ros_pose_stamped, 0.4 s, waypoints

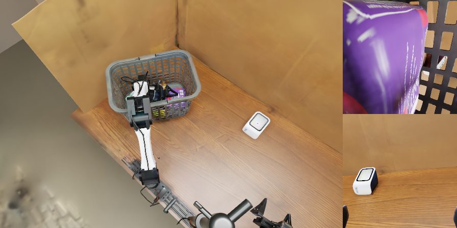R 243 -219 200, 99 15 -2, 15 -98 -16, 101. L 400 476 81, 63 -62 -47, 34 -32 88, 101. Camera -59 40 1150, 32 31 -89, 66 -75 -2
right_pose: {position: {x: 0.2430, y: -0.2191, z: 0.2003}, orientation: {x: -0.716, y: 0.004, z: -0.690, w: 0.111}}
right_gripper: {position: 0.1009}
left_pose: {position: {x: 0.3999, y: 0.4762, z: 0.0805}, orientation: {x: 0.788, y: 0.337, z: 0.196, w: 0.477}}
left_gripper: {position: 0.1009}

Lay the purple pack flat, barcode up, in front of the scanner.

right_pose: {position: {x: 0.2430, y: -0.2191, z: 0.2004}, orientation: {x: -0.715, y: 0.004, z: -0.690, w: 0.111}}
left_pose: {position: {x: 0.4220, y: 0.4628, z: 0.1115}, orientation: {x: 0.778, y: 0.363, z: 0.202, w: 0.472}}
left_gripper: {position: 0.1014}
